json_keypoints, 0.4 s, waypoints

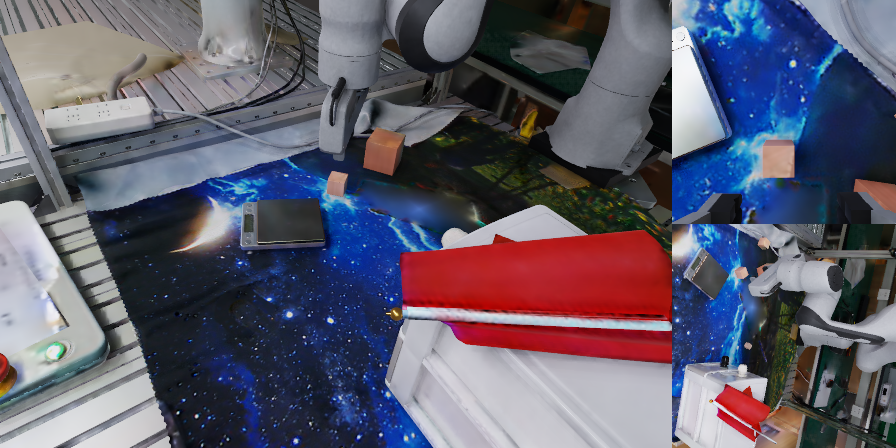R 475 -174 98, -3 -1 -100, -73 -68 3, 52. Camera 841 307 453, -45 -60 -66, -83 56 6
{"arm": {"points": [478.4, -173.1, 217.5, 500.8, -149.5, 96.6, 448.3, -198.5, 98.6]}}

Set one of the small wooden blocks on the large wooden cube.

{"arm": {"points": [482.2, -172.0, 204.3, 508.2, -147.1, 84.2, 455.3, -196.6, 84.4]}}
